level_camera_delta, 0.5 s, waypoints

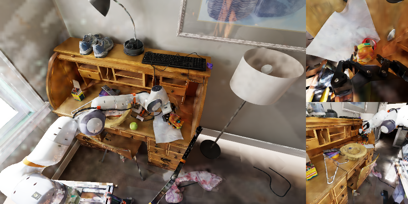R 154 946 673, 36 93 -2, 53 -19 83, 84. Camera 1028, 0 75 66, 100 0 0

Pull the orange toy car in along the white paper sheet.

R527541500497497497499
